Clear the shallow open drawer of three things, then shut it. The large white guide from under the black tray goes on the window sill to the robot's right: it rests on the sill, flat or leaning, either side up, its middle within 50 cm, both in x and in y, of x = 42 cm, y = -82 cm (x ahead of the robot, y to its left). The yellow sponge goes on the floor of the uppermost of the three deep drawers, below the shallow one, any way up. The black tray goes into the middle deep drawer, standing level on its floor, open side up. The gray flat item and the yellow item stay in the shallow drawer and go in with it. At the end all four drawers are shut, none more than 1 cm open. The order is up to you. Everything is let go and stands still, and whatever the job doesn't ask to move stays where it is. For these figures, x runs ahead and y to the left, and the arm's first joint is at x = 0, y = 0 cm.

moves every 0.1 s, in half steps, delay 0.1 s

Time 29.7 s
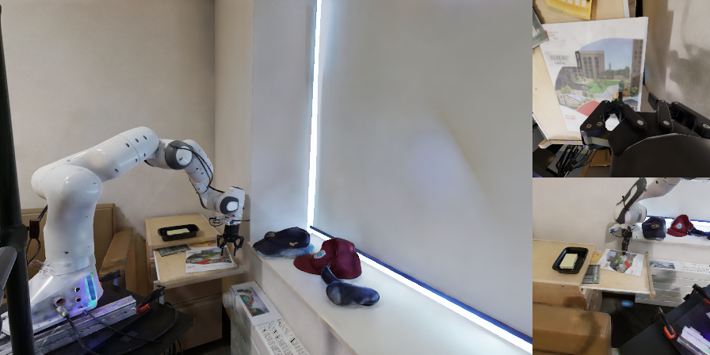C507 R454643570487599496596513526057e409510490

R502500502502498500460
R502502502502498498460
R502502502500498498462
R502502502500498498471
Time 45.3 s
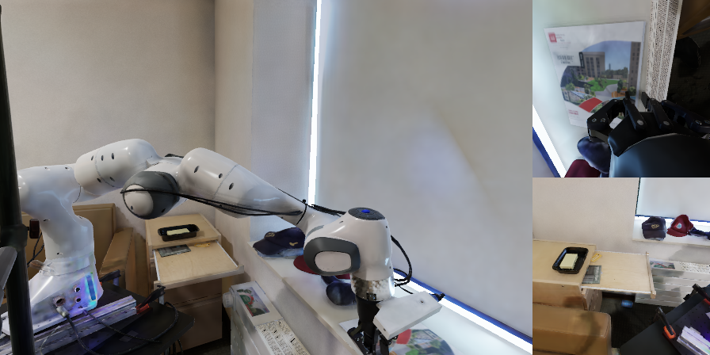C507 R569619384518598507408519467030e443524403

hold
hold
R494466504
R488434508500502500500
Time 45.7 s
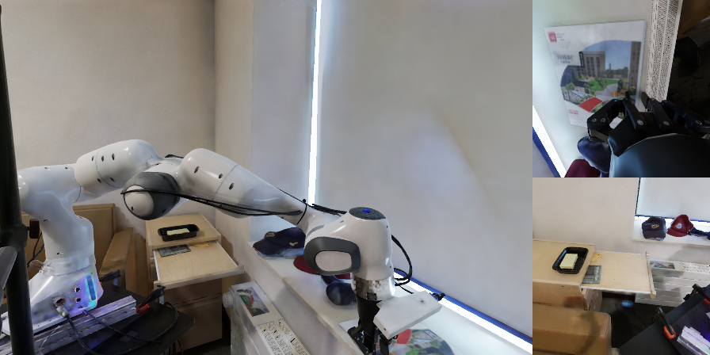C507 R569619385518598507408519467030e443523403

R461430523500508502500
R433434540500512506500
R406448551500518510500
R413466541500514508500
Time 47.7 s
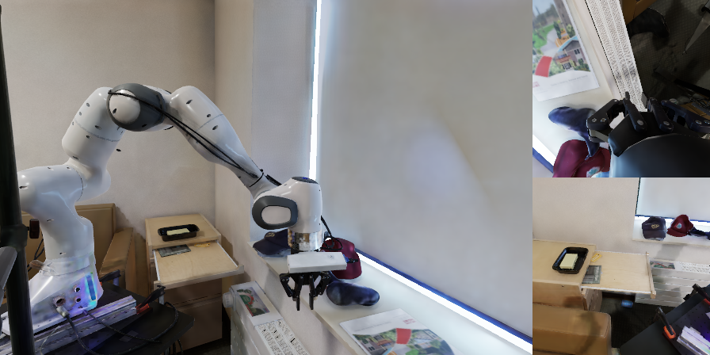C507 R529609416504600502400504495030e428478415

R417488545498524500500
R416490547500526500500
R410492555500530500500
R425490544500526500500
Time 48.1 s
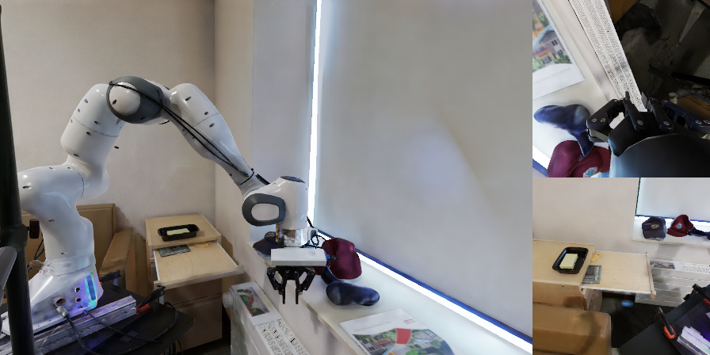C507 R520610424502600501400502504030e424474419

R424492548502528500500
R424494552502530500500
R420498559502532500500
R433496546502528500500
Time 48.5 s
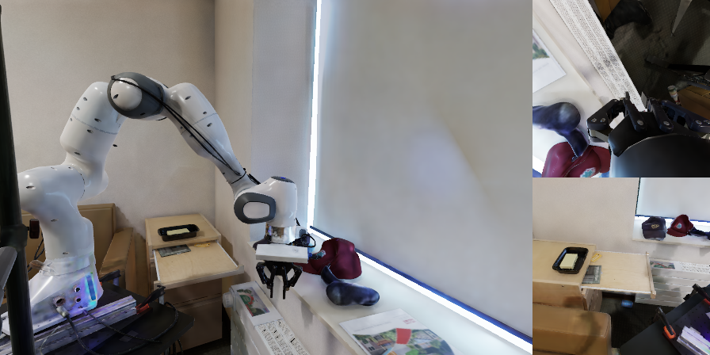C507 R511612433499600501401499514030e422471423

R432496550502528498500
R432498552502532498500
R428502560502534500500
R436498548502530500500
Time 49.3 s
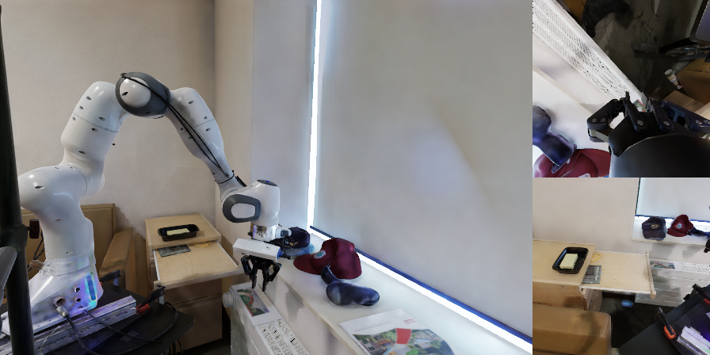C507 R497617452495600503407494536030e420469431

R440500548502530500500
R440502550502532500500
R436504558502536500500
R446502546502530498500
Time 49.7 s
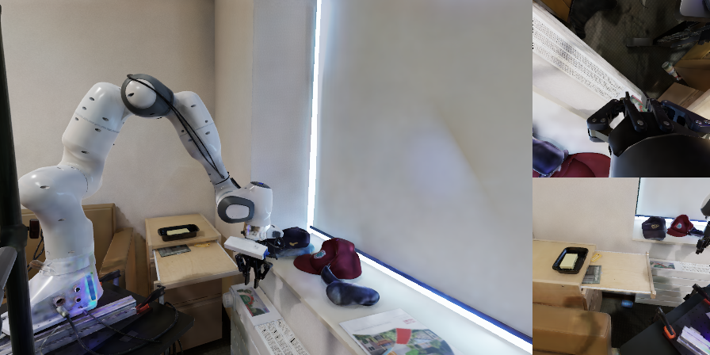C507 R490620462493600504412492547030e419469435

R444504550502530498500
R442506552504532500500
R438510560504536500500
R448508548504530500500
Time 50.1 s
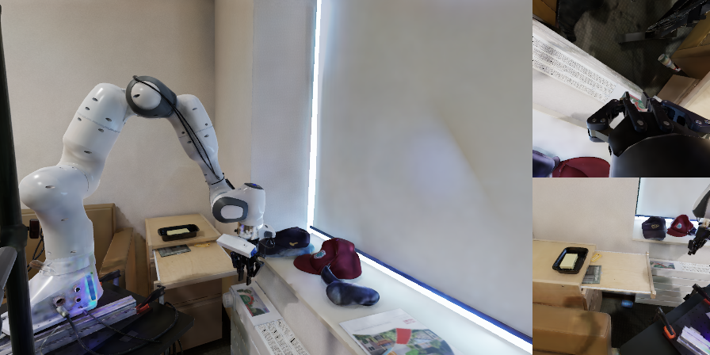C507 R483622471492600506418490557030e418469440

R448514550502530500500
R446520554502530500500
R442528562504532500500
R455522545504526500500
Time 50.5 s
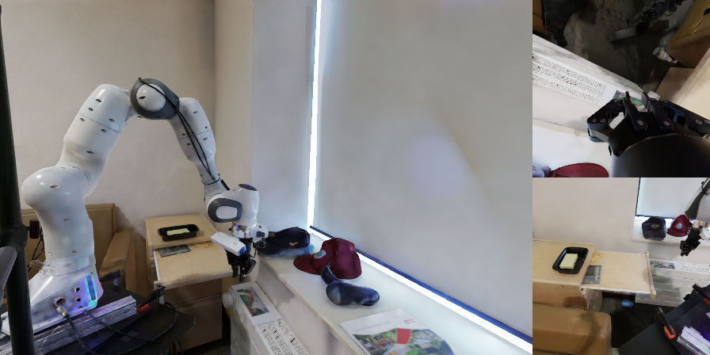C507 R477625480491599507426488566030e417469444

R457530543502524500500
R459536543502524498500
R456540547502524498500
R456554551502520498500
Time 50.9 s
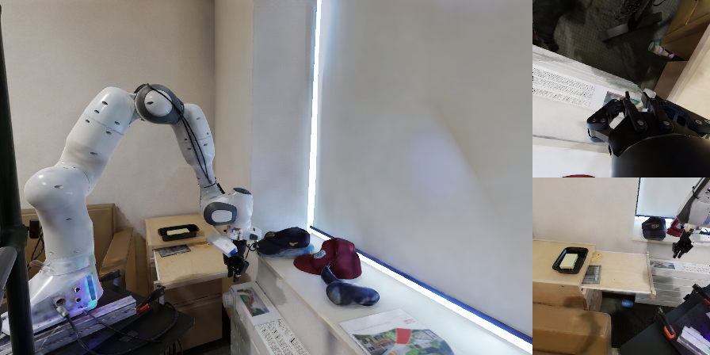C507 R471630489490599509431487572030e418472448

R456564549502518498500
R469558537502514498500
R471560541502512498500
R473560545502512498500
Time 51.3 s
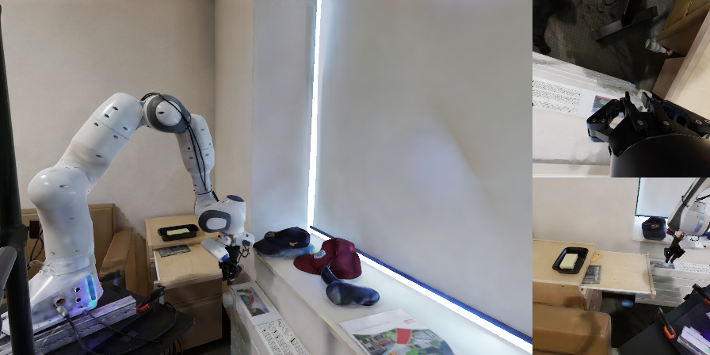C507 R464638496490599509434487574030e421478454

R481544535502512498500
R475534541502510498500
R472524547502510496500
R468512551502510496500
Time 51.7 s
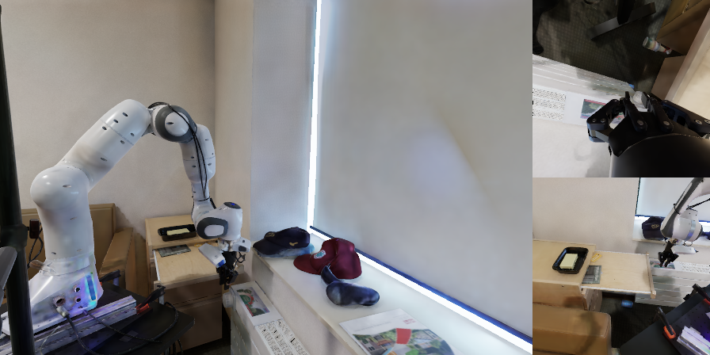C507 R460646502490599510435486575030e423483459

R464504553500510496500
R462498551500510498500
R464496549500510498500
R462496551502510498500
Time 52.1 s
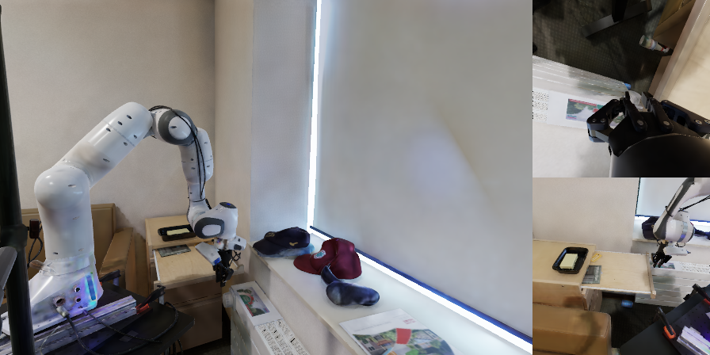C507 R455647512490599510435486575030e421485464

R458498553502512498500
R450500562504514500500
R440500574506516502500
R438500574508514502500
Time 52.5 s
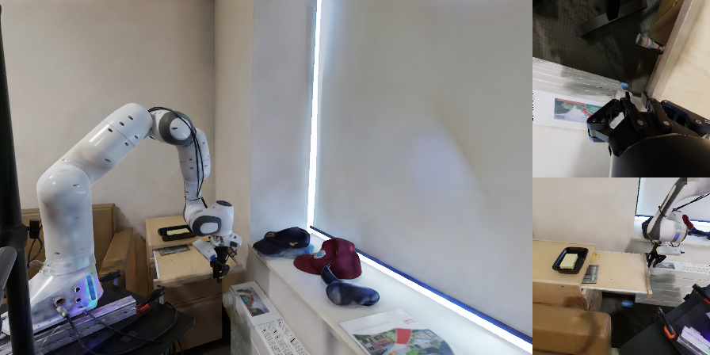C507 R450647519490599510436486576030e418486469

R433502578508514502500
R433502578508516502500
R438502574508516502500
R435502578508516504500
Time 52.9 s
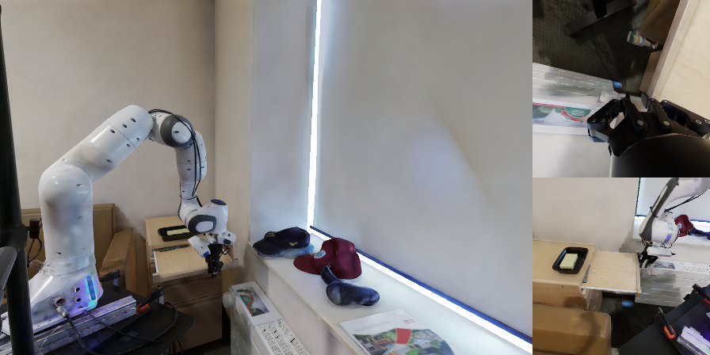C507 R441648531489598514439482577029e416488473

R435502580508516504500
R438502576508516504500
R437502578508516502500
R435502580508516502500
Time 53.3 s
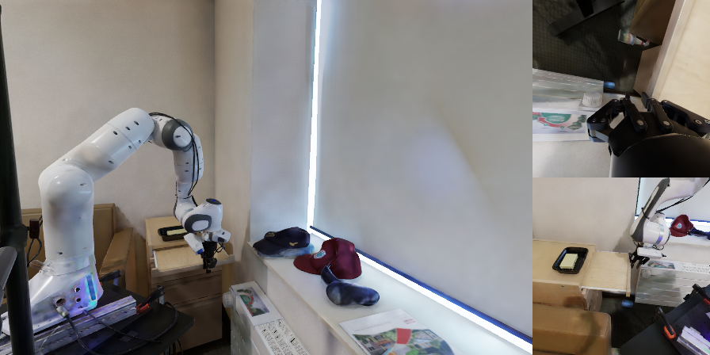C507 R433649542487598517442479579030e414490477

R437502578508516502500
R435502580508516504500
R435502580508516504500
R439502578508516504500
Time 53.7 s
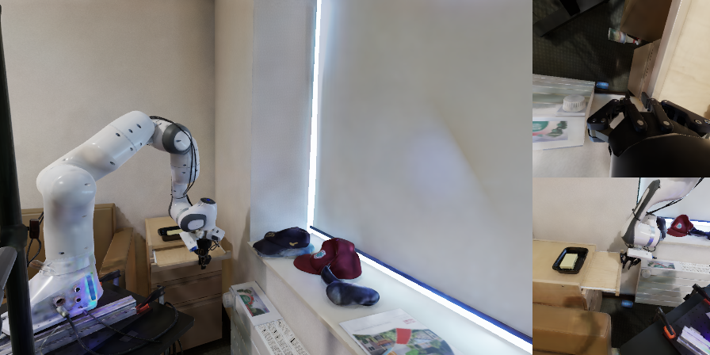C507 R424649553486597520446476580029e410493482

R439502578508516504500
R437502580508516504500
R439502578508516504500
R439502580510516504500
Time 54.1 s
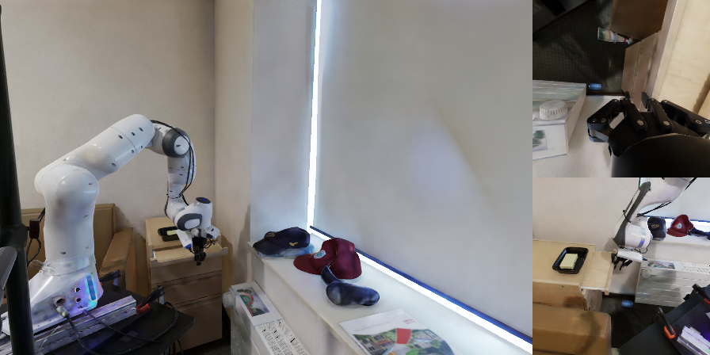C507 R416650564485596524449472582030e407496486

R437504582510516504500
R448502570508516504500
R450502564506514502500
R452502559506514502500
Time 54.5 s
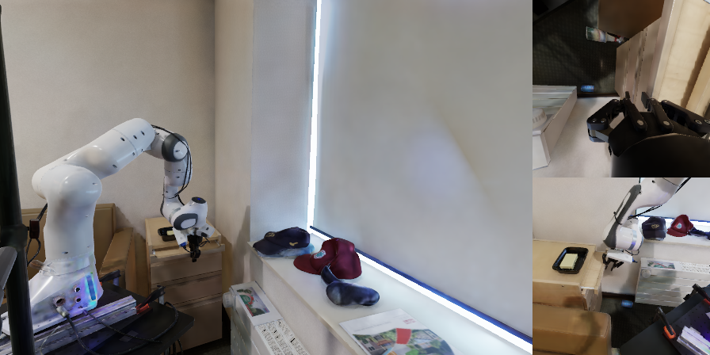C507 R408650575484595527453469582030e403500491

R458500553504512502500
R466500549502510500500
R475500543502510500500
R481500537500510500500
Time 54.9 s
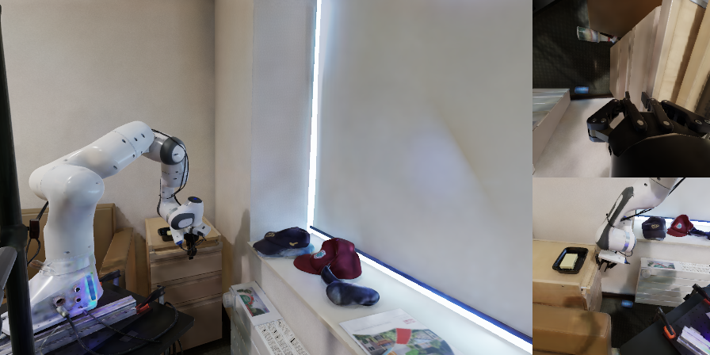C507 R402651583484594529454467582030e399503494

R487500526500508500500
R489498520498508500500
R491498516498508502500
R491498516498508502500
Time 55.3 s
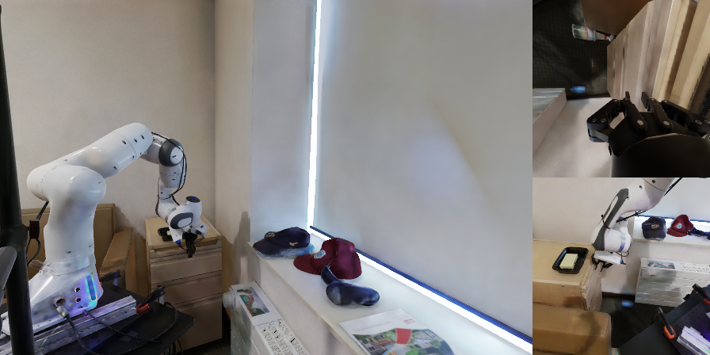C507 R399651587485594530455466582030e396505496

R496498510498508502500
R494498512498508500500
R494498512498508500500
R491498516498508500500
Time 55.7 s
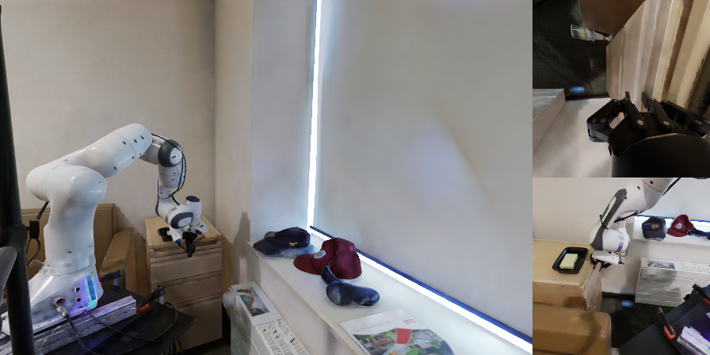C507 R399651589484594530455466583030e395505496

R491496516500506502500
R491496516500506502500
R491494516500506502500
R491494516502508502500
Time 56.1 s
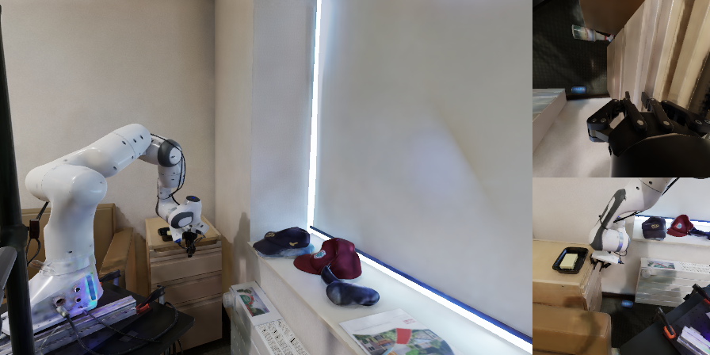C507 R399651589485594529455467583029e394506497

R491494516502508502500
R491494516502508500500
R491496516502508500500
R491494516502508500500
R492496514502506502500e490502504
R492502508500506502500e492504504
R494508500500506506500e494506504
R496518488498504508500e498510504
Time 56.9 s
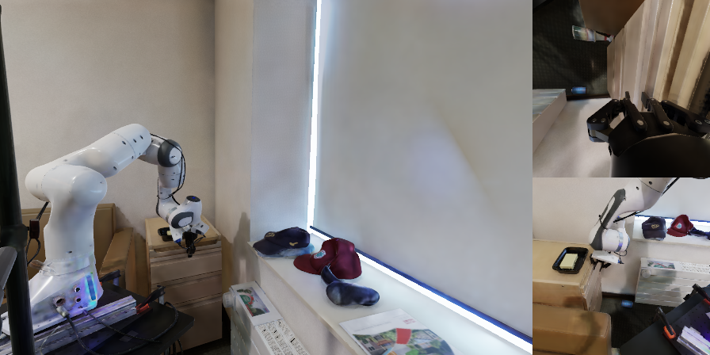C507 R399651589484595529455467583029e394506497

R499528476496502512500e502512504
R501536462494498514500e506514502
R504540452493498516500e512514500
R506542446495496518500e516516499
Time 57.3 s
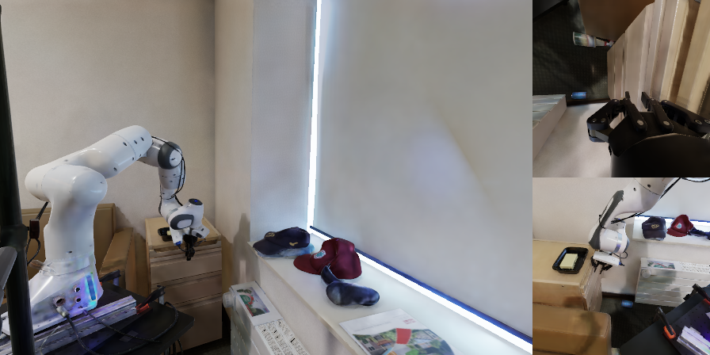C507 R397655586479594527457467584030e395508498

R504542444499496522500e520516497
R498540446503496526500e522518495
R494536450507498528500e522520495
R489532460513498528500e524520495
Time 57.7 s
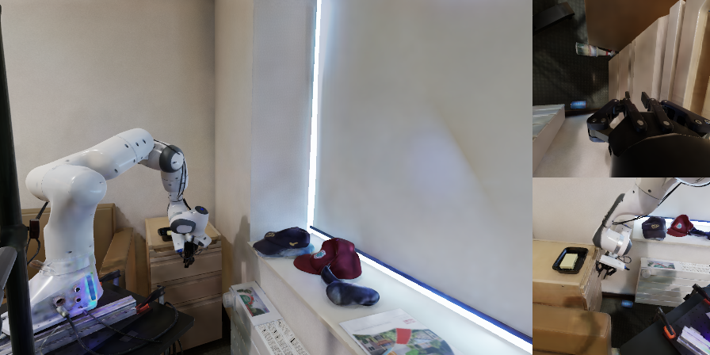C507 R396662579467591525459462583030e397511497

R485526470519500527500e524522493
R485522479523500525500e524522493
R486516490529504523500e524524493
R492510502533506521500e524524493
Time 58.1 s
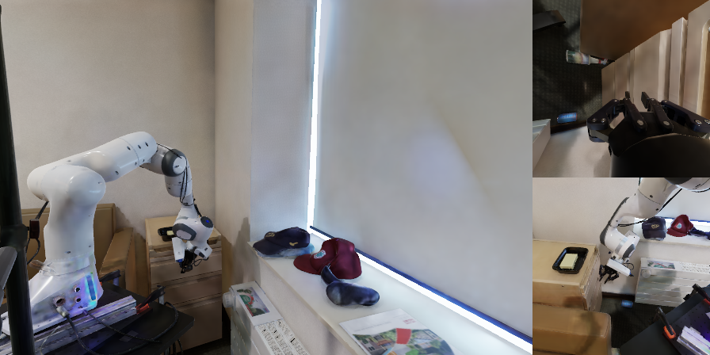C507 R393666575454583533464449578030e400515497

R500506510535508517500e524524493
R507502518538512511500e522522491
R515498524540514507500e522522491
R523496527540516503500e520520491
